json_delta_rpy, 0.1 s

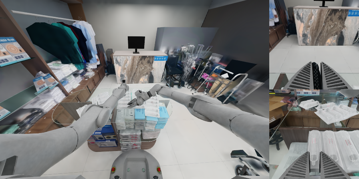R 553 82 22, -4 79 -62, 100 5 0, 25. L 860 140 48, 88 2 -47, 2 -100 0, 20. Base. Camera 56 24 632, 78 0 -62, 0 -100 1

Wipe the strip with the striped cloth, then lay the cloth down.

{"right": {"grip": 0.17}, "left": {"position": {"x": 1.2, "y": -0.2, "z": -1.6}, "grip": 0.12}}
